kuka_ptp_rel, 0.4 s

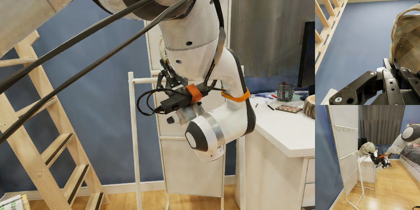R joints -15 56 12 -104 101 47 -3, 556 191 319, 0 62 79, 85 -41 32, 7. Camera 112 -359 382, 57 77 -28, 79 -61 -7

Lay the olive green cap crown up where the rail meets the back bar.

PTP_REL {A1 -0.23, A2 4.54, A3 0.97, A4 4.29, A5 0.38, A6 -1.13, A7 0.15}
GRIP(0.4)
